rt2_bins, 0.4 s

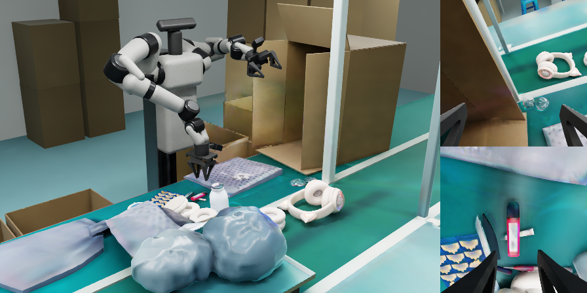R 335 -150 86, 0 1 -100, 97 25 0, 39. L 280 261 415, 93 -3 -37, -14 -95 -28, 89. Camera 1647 -1211 818, -71 62 -34, 66 75 0

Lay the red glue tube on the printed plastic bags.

0 125 127 128 128 128 128 145 128 128 128 128 128 128 2
